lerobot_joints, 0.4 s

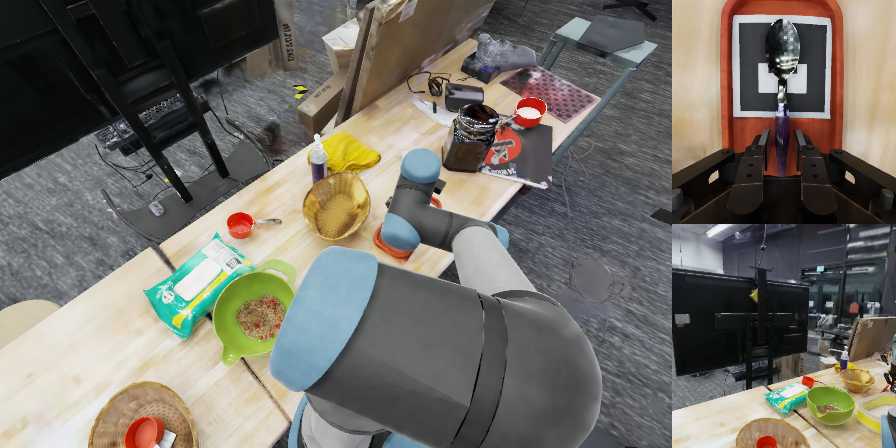R joints -257 -78 120 -141 -93 16, 239 -478 24, -1 -16 -99, -100 5 0, 22. Camera 146 2 771, 29 -42 -86, -83 -56 0
{"j1.pos": -256.7, "j2.pos": -77.6, "j3.pos": 119.5, "j4.pos": -141.0, "j5.pos": -92.6, "j6.pos": 16.1, "grip.pos": 25}

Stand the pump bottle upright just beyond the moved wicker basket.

{"j1.pos": -256.6, "j2.pos": -79.3, "j3.pos": 118.4, "j4.pos": -138.1, "j5.pos": -92.6, "j6.pos": 16.1, "grip.pos": 36}
